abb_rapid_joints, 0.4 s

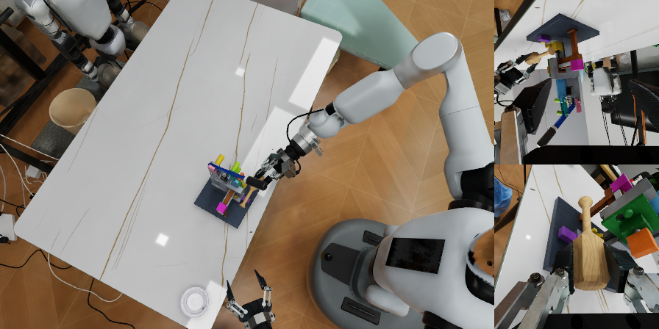R joints -130 -37 62 102 35 28 6, 532 -53 73, 42 83 -35, 72 -7 69, 34. L joints -43 13 83 -125 114 -13 -23, 453 235 160, 68 -62 -40, 71 69 15, 84. Camera 450 205 1100, 13 -28 -95, -91 -41 0
T_ROB_R: MoveAbsJ [-130.2,-37.2,62.5,101.7,35.5,27.6,5.9], vmax, fine, tool0;
T_ROB_R: g_MoveTo 33.6;
T_ROB_L: MoveAbsJ [-42.5,12.8,82.6,-125.0,114.4,-13.0,-23.3], vmax, fine, tool0;
T_ROB_L: g_MoveTo 84.5;

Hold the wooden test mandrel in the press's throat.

T_ROB_R: MoveAbsJ [-130.4,-38.2,62.8,100.2,35.6,28.2,5.5], vmax, fine, tool0;
T_ROB_R: g_MoveTo 0.0;
T_ROB_L: g_MoveTo 84.3;
